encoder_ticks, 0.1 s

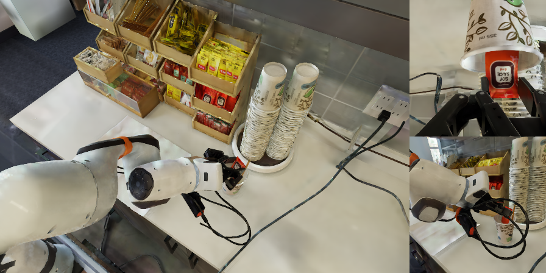R joints 81 -22 -113 -146 8 210 -29, 538 -339 139, 75 -32 -58, 39 92 0, 42. Camera 170 -472 836, 47 32 -82, 57 -83 0
2972,1797,767,387,2141,4434,1718,42

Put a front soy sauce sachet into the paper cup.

3007,1759,729,393,2141,4477,1693,42
